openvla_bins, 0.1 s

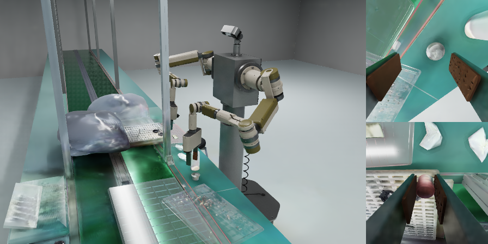R -87 34 2103, -8 91 40, 30 40 -86, 21. L 49 209 1755, -1 94 34, 50 -29 81, 66. Camera 924, 0 -94 -34

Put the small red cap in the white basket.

126 128 128 128 128 129 28 128 128 128 128 128 128 202
